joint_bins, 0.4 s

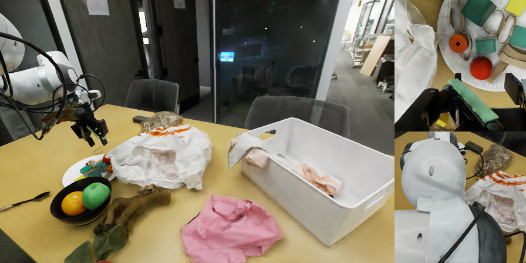R joints 19 24 13 -97 -19 118 30, 585 297 121, 7 -16 -99, -16 97 -16, 58. Camera 108 -323 510, 82 33 -47, 35 -94 -5

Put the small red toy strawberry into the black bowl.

128 129 128 128 128 128 129 168
